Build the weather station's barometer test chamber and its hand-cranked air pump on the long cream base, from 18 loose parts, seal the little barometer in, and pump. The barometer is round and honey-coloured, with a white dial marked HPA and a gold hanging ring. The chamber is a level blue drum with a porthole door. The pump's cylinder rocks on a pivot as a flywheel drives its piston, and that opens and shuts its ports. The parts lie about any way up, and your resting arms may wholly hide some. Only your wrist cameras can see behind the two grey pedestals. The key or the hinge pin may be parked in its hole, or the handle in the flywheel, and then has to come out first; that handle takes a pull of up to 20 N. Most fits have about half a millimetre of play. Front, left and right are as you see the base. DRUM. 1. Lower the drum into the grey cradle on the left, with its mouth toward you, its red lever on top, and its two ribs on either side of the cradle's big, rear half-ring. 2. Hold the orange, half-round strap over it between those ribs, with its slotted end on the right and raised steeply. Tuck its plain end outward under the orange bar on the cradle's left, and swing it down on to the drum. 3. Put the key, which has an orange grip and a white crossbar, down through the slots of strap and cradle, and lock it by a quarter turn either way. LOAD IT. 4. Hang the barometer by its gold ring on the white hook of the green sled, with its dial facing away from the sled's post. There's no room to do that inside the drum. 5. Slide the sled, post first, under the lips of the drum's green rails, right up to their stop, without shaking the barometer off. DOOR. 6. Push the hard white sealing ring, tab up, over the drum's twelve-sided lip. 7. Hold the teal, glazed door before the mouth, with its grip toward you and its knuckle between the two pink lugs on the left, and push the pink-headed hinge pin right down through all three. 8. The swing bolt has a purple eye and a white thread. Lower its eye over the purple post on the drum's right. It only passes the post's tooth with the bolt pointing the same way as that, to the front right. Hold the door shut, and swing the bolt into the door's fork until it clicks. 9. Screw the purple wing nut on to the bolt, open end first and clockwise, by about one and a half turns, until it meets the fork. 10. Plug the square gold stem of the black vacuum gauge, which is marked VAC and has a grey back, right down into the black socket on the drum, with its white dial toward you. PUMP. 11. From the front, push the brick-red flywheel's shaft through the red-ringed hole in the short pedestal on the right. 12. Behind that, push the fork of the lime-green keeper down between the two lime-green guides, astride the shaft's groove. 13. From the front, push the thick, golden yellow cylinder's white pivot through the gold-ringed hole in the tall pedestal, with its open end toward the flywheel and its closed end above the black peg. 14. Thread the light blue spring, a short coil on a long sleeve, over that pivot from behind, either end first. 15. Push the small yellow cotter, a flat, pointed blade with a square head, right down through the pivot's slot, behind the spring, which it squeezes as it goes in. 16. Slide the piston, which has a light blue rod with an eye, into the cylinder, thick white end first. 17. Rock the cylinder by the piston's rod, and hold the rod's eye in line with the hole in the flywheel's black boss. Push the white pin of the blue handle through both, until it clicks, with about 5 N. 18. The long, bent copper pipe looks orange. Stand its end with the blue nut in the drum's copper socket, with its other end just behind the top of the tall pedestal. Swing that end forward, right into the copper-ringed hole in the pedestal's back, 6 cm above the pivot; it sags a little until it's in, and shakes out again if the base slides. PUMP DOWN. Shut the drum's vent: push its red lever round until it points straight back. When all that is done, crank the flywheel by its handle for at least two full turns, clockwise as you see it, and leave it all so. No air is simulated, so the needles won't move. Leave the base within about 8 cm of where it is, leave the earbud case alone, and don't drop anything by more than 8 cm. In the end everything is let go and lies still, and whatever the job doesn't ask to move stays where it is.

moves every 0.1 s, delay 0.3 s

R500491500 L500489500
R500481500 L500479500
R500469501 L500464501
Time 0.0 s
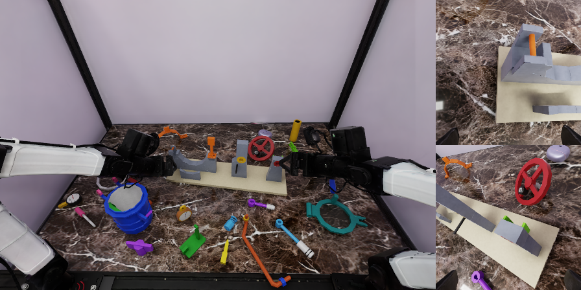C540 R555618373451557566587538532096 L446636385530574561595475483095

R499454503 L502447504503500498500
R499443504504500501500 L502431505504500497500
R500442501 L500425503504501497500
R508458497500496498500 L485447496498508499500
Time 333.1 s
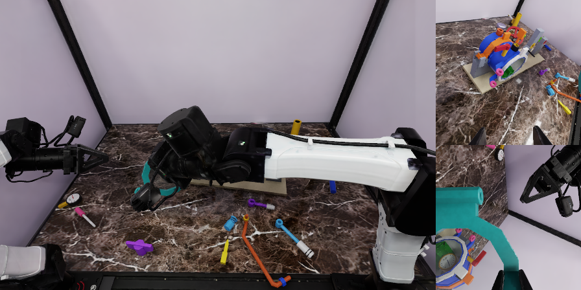C540 R455581341427543553449414500013 L416600363584537539553459426044

R495469534516523523490
R503477532511523524490
R509485530508522524490
R511491532506522525490
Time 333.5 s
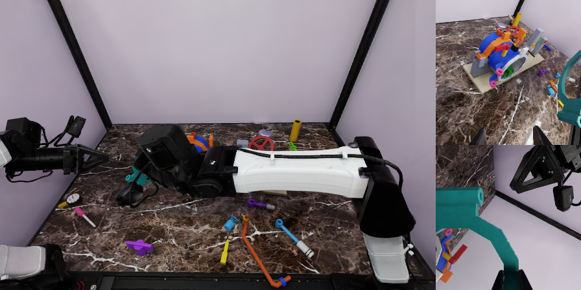C540 R447586351435528571453412491013 L416600363584537539553459426044

R515500531504522526490
R518505531502521528490
R522505529502521529490
R526502528501521531490
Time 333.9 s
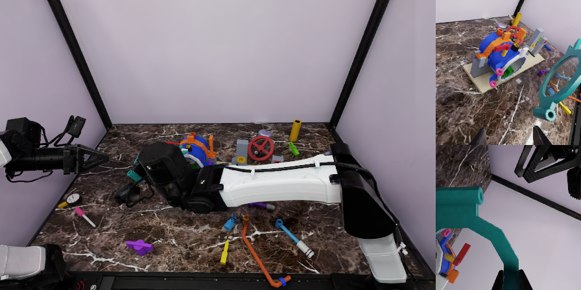C540 R447593354441520578459409492013 L416600363584537539553459426044

R530500529501521531490
R533499528501521532490
R527487524502517528490
R527487522502516527490
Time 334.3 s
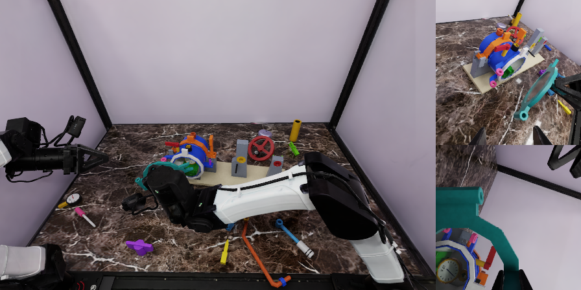C540 R451607358448515584469405498013 L416600363584537539553459426044

R527485520502515526490
R528487519502515525490
R527490519502514523490
R523486517502513520490
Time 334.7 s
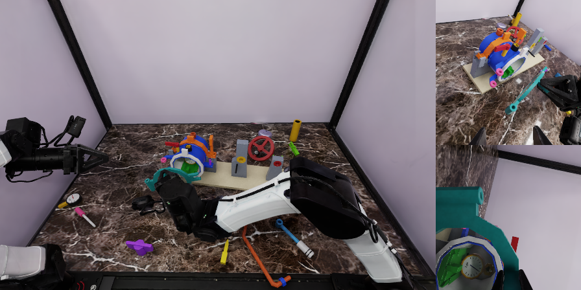C540 R456614361455510589481402501013 L416600363584537539553459426044

R520483518502511518490
R517480518502510516490
R515480518502509515490
R515483518502509514490
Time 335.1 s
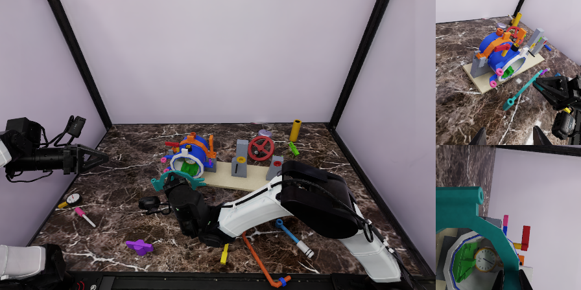C540 R460619363459507591488401502013 L416600363584537539553459426044

R514486517502508513490
R514487516503508512490
R514486516503508512490
R512483514503507512490
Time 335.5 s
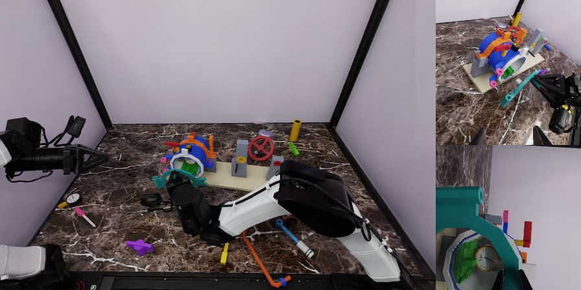C540 R461619365460506592492400503013 L416600363584537539553459426044

R511480513503507512490
R511477511503507512490
R510477510503506511490
R510478510503506511490
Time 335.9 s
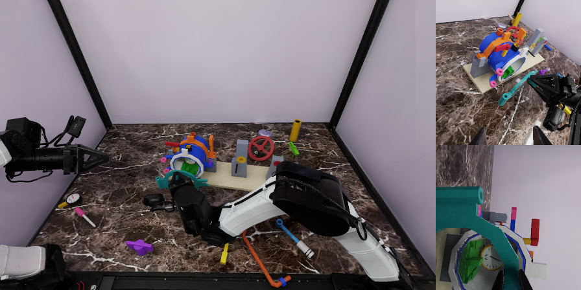C540 R462622367461506592492400503013 L416600363584537539553459426044

R510478510502506511490
R509479509502506510490
R508482507502505508490
R504485504502503507490
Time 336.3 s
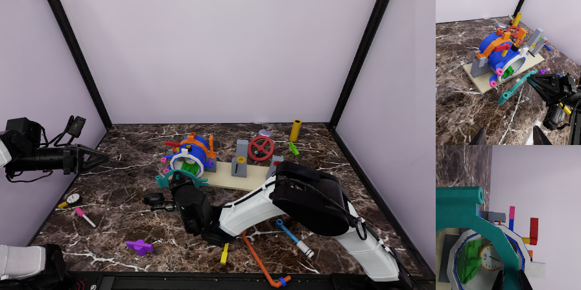C540 R463620368462504592495400502013 L416600363584537539553459426044

R501487501501501505490
R499491499501500503490
R498493499
R498494499
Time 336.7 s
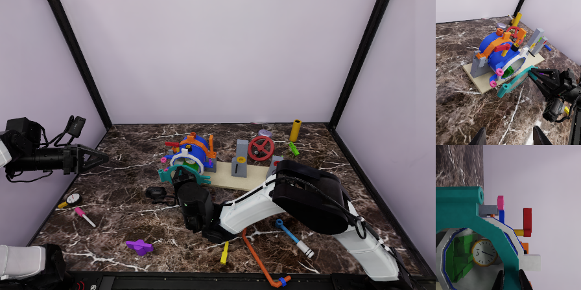C540 R465618370467500594501400501013 L416600363584537539553459426044

R498495499
R498495499
R498495499
R498495499
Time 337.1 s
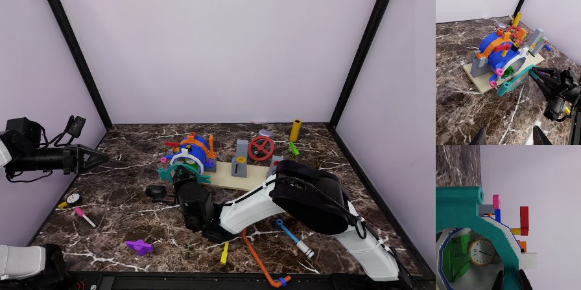C540 R465617370467500594502400501013 L416600363584537539553459426044

R498495499
R499495500
R499496500
R499496500
R499496500
R500497500
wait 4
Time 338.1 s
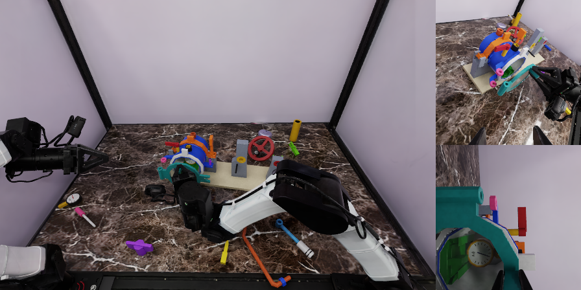C540 R465616370467499594503400500013 L416600363584537539553459426044

R500502500
R500503500
R500502500
hold
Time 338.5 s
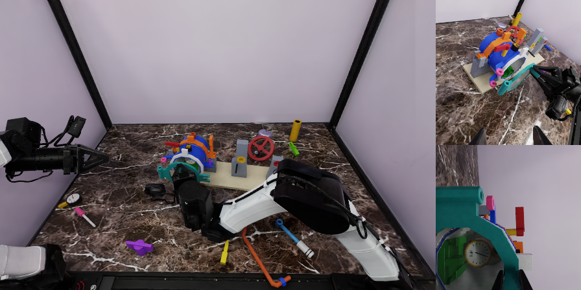C540 R465616370467499594503400500013 L416600363584537539553459426044

hold
R500501503
R500501506
R501500508500500499490
R501499510
R501499510
R500499507
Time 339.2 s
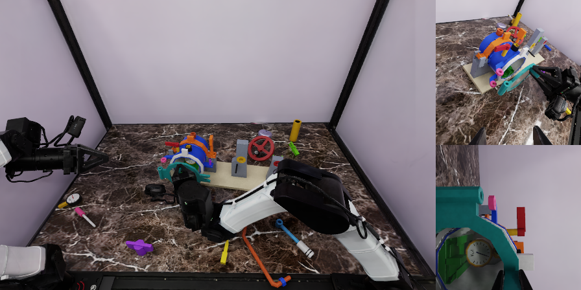C540 R465616370467500594502400500013 L416600363584537539553459426044

R498498503
R497498501
R497498500
R497498501
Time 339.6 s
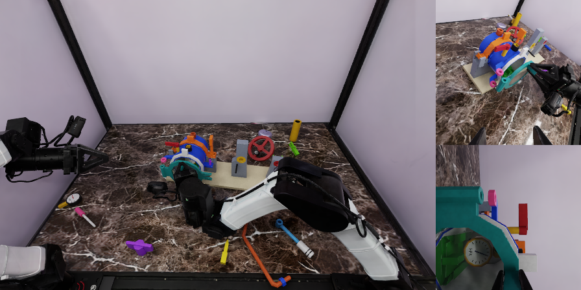C540 R466616372468500595501400501013 L416600363584537539553459426044

R498498501
R499499501
hold
hold
